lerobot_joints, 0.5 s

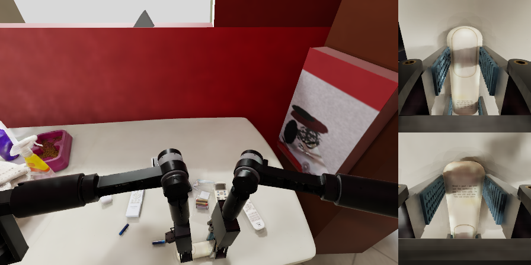R joints -23 74 -83 75 72 147, 360 -41 20, -4 18 -98, -99 -17 1, 43. L joints 18 84 -80 107 -85 6, 345 47 36, 0 -1 -100, 99 16 0, 34. Torso joints 270. Base. Camera 108 1 730, 77 0 -64, 0 -100 0
{"right_j1.pos": -22.7, "right_j2.pos": 73.5, "right_j3.pos": -83.2, "right_j4.pos": 75.2, "right_j5.pos": 72.2, "right_j6.pos": 147.4, "right_grip.pos": 51, "left_j1.pos": 17.5, "left_j2.pos": 83.7, "left_j3.pos": -79.9, "left_j4.pos": 106.6, "left_j5.pos": -84.5, "left_j6.pos": 6.3, "left_grip.pos": 40, "t1.pos": 269.9, "forward.pos": 0.0, "left.pos": 0.0, "turn_left.pos": 0.0}

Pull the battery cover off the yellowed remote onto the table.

{"right_j1.pos": -22.7, "right_j2.pos": 73.5, "right_j3.pos": -83.2, "right_j4.pos": 75.2, "right_j5.pos": 72.2, "right_j6.pos": 147.4, "right_grip.pos": 0, "left_j1.pos": 18.1, "left_j2.pos": 83.7, "left_j3.pos": -79.6, "left_j4.pos": 107.1, "left_j5.pos": -84.3, "left_j6.pos": 6.4, "left_grip.pos": 43, "t1.pos": 269.9, "forward.pos": 0.0, "left.pos": 0.0, "turn_left.pos": 0.0}
